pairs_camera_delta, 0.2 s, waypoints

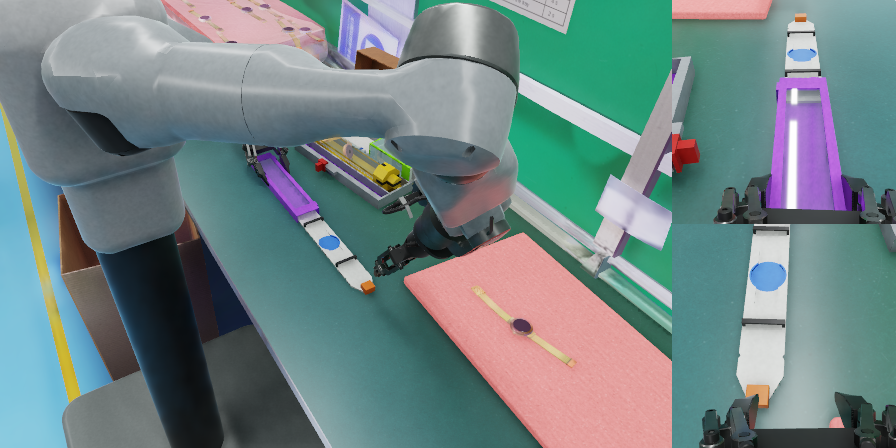R 101 79 1030, -29 36 89, 83 -36 42, 64. L -137 -108 1312, 42 89 -19, -86 33 -38, 56. Camera 793, 0 -76 -66

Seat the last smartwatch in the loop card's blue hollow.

R: position x=+62 y=+8 z=-28 rotation rx=-3.9 ry=+1.9 rz=-3.7 grip=-5 | L: rotation rx=+0.0 ry=+0.0 rz=-0.1 grip=-15
